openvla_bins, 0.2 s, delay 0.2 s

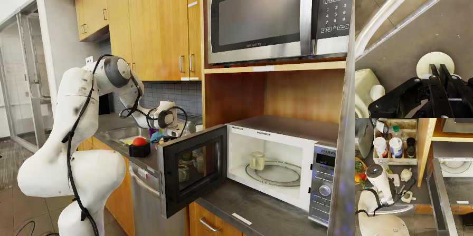R -22 250 1200, 9 98 18, -1 -18 98, 10. Camera 504, -4 -98 -19

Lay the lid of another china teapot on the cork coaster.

128 130 128 128 128 128 97
